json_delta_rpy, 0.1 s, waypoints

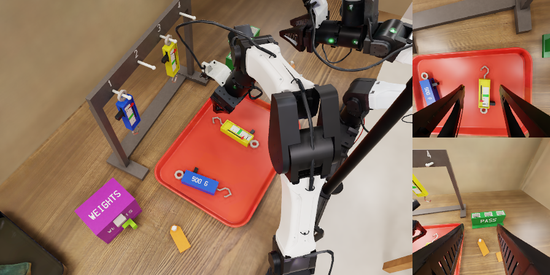R 263 -277 244, 93 -12 -35, -12 -99 1, 55. L 333 -49 122, 35 2 -94, -9 -99 -5, 57. Camera 110 415 794, 26 -44 -86, -86 -51 0

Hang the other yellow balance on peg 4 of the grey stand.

{"right": {"position": {"x": -0.4, "y": 0.0, "z": 0.1}, "rotation": {"roll": 0.1, "pitch": -0.1, "yaw": 0.7}, "grip": 0.60}, "left": {"position": {"x": -14.9, "y": -7.1, "z": -10.8}, "rotation": {"roll": -1.3, "pitch": 8.7, "yaw": -0.5}, "grip": 0.62}}
